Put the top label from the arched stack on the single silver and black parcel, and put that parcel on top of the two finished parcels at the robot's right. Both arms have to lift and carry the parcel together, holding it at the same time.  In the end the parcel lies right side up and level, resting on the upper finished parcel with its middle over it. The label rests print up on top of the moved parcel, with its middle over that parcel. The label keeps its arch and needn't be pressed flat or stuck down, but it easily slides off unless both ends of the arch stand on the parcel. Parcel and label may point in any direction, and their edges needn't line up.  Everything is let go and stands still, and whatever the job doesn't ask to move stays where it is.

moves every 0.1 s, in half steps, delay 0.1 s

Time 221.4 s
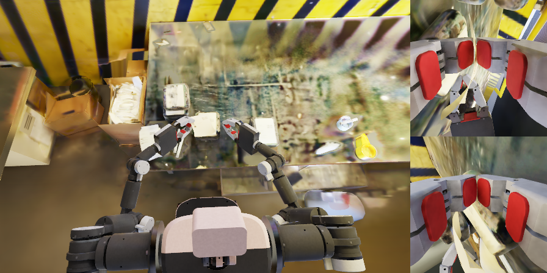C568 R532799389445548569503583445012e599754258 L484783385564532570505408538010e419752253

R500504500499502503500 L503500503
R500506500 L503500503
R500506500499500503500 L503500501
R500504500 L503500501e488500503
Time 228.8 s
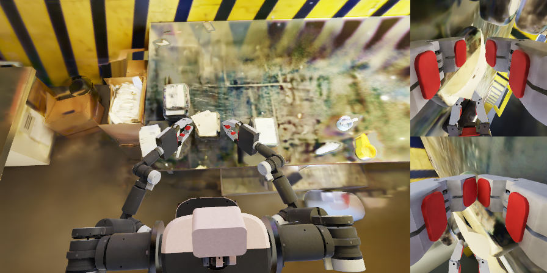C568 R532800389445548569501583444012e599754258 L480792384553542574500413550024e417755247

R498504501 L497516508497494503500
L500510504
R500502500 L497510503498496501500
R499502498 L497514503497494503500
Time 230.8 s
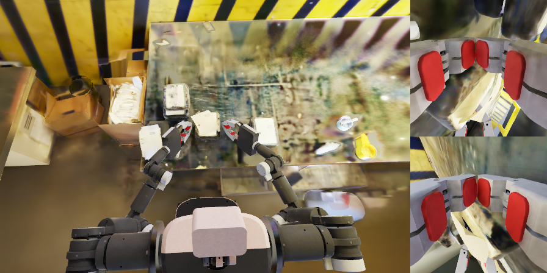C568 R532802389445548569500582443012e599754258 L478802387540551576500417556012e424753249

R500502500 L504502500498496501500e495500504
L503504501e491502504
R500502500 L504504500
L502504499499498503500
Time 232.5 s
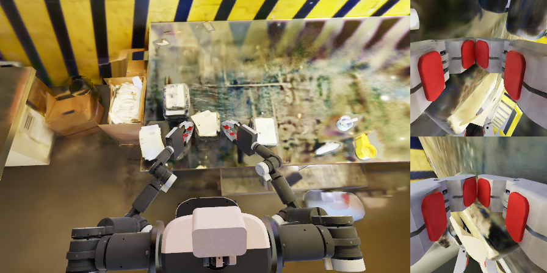C568 R531803389446548569500582443012e599754258 L481803387537553576500418557012e423753251

R496500500e506500504 L504500500
R496500500e506500504 L504500500
R496500500 L504500500
R496498500 L506500499e485500507
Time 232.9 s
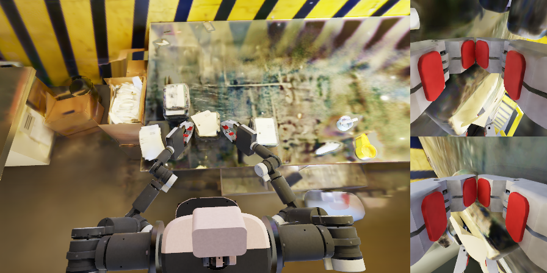C568 R530803389446548569501582443012e599754258 L482804387537553576500418557012e423753251

Le482502508
R497500499
R496500500 L503500501
R494500501 L504500500
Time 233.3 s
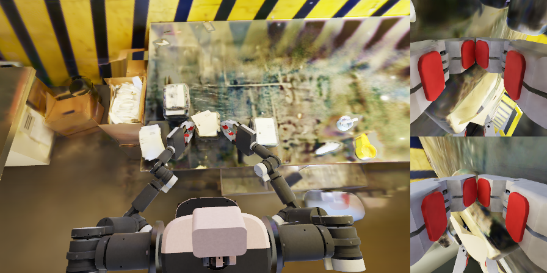C568 R529803389446548569500582443012e598754258 L483803387537553576500418557012e422753252

R495500498 L504500500
R496500500 L504500500
R496502500 L504500500
R493500499 L506500499e490500507
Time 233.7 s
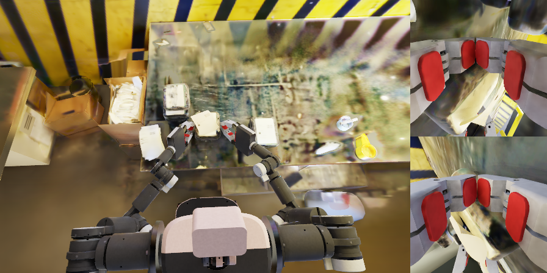C568 R528803389446548569501582443012e597754258 L483804387537553576500418557012e422753252

R493500499 L506500499e488500508
R500500500 L500500500
R500500500
hold
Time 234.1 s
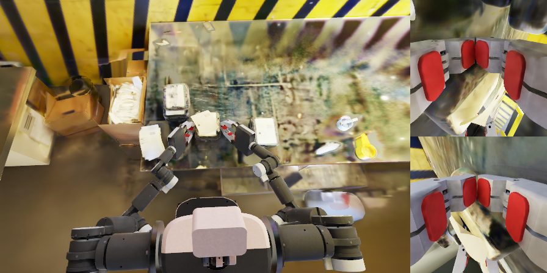C568 R528803389446548569500582443012e597753258 L483804387537553576500418557012e421753253

hold
R496500500 L504500500
R493500499 L509500500
R496484500 L504484500
R497470499 L502470499
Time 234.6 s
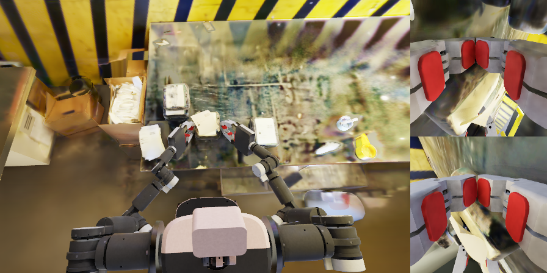C568 R528803389446548569500582443012e596753258 L483804387536554576501418557012e421753254

R497442499 L504442500
R500420500 L506420499
R516416497e521500512 L523414496502506495500
R532422492501498502500e538500516 L537420494501510493500
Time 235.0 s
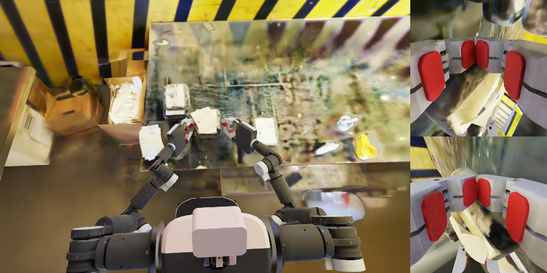C568 R529790388446549569500582443012e596753259 L484791387537554576501418558012e421752256

R549434491 L553434491500512491500
R560446488501496502500 L568444489500516487500
R547464492 L550466490500512491500
R531482495 L531482495500506496500
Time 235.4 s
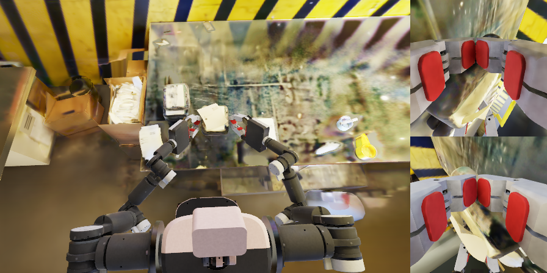C568 R539777386444548568500582443012e606753261 L495778385547551572500418558012e419749261

R523488494 L526488495500506496500
R523488494501498502500 L526486495500506496500
R522488494 L526488495500506496500
R523488494 L526488495500506496500
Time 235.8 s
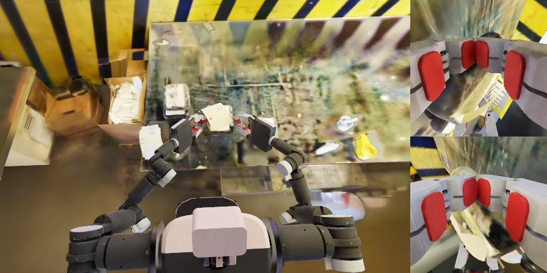C568 R545774385443547568500582443012e611753261 L501775384552549570500418557012e419748263

R514492496 L517492494
R514494498500498500500 L518492496501504497500
R522494494 L524494495500506496500
R526494495 L528494494500506496500
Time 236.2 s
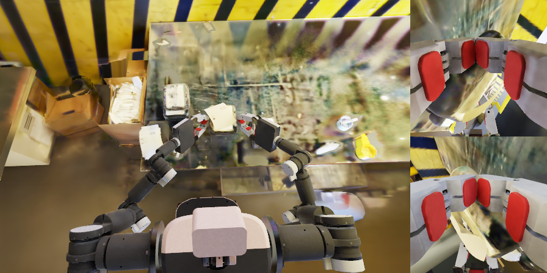C568 R549773384443547567500582443012e615753261 L505774383556548568501418557012e419748264

R525494493500498500500 L528492494500504496500
R525494493 L528492494500504496500
R526494495 L528492494500506496500
R516496497 L517496494
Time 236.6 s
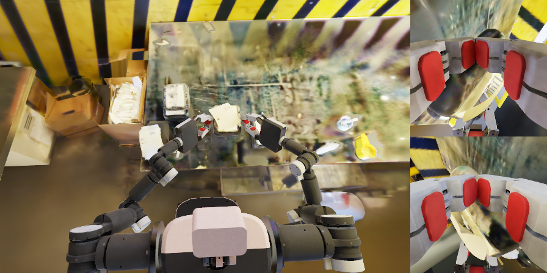C568 R556771383442547567501582443012e621752261 L512772382561545565500418557012e420747265

R515498495501498502500 L519498494499504498500
R522498494 L526498495500506496500
R526500495 L528498494500506496500
R525500493 L528500494500504496500
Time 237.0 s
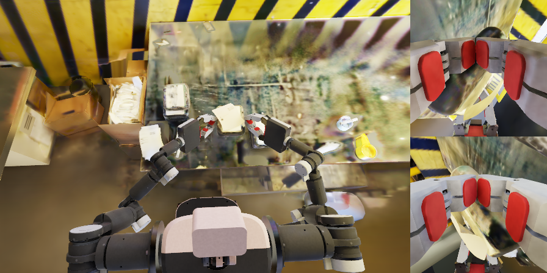C568 R560770382441546566501582443012e626751260 L516772381564544563500418558012e420746267

R525498493500498500500 L528498494500504496500
R526498495 L527498492498506496500e497492512
R518500496 L520498495e494494511
R517502494 L520500495501504497500
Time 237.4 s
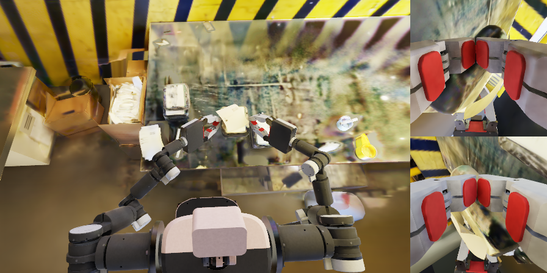C568 R565770381441546566501582443012e630749259 L522772380567543561500418558012e421745268

R522502494499498503500 L525500493
R524500495 L528502494501504497500
R528500494e508496494 L530500493500506496500
R525502493e508498494 L528500494498506496500
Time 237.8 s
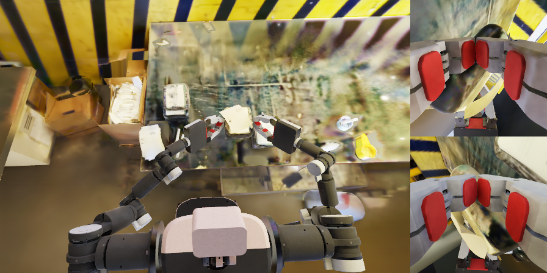C568 R571770379440546565501582443012e634748257 L527772379570540559499418557012e422745269

R523500494 L528500494
R517502494 L520500495501502497500
R518502496500498500500 L521500493501504497500e497496508
R523500494 L525500493499504498500e499492512
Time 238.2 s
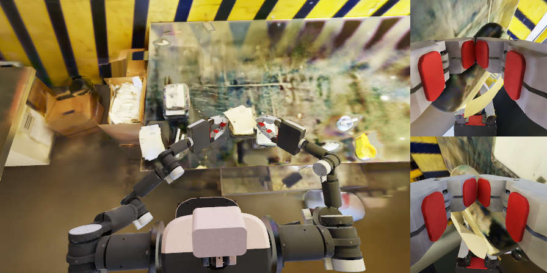C568 R575770378439546565501582443012e637747256 L532772377572539557499418557012e423743270

R526500495 L528500494501504497500
R523502494 L528500494501504497500
R525502493501498502500 L527502492499504498500
R526500495 L527500492501504497500
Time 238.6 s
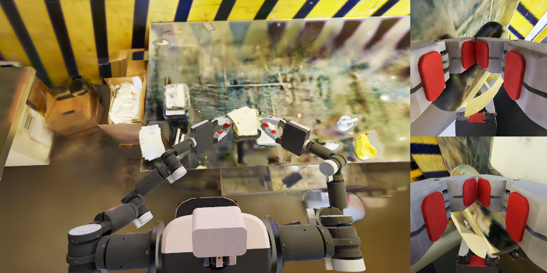C568 R580770377439545565501582443012e640746254 L537773376574538555499418558012e424742271

R518502496 L520500495
R517502494 L520502495499504498500
R523502494 L525502493e505490511
R526502495 L528502494501504497500
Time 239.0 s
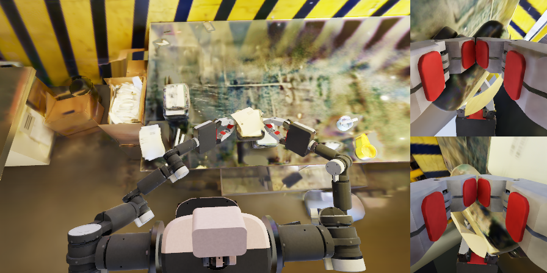C568 R585770376438545565501583444012e643744253 L542773375576537553499418558012e426741273

R525504493 L530502493
R525504493498498501500 L525502493499504498500
R523502494e503494503 L527502492
R516502497e498500501 L518500496501502497500
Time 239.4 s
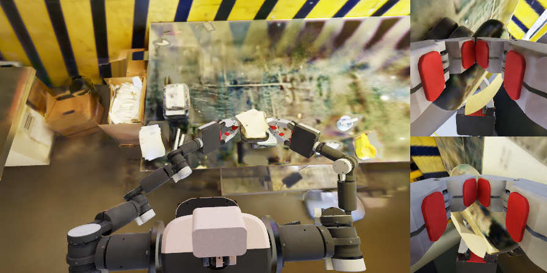C568 R591772374438546564502582443012e645743252 L548774374578536551499418558012e428738274

R516502497 L520502495
R519506494 L522506494499502498500
R517506494 L520504495
R515506495 L518504496502504499500
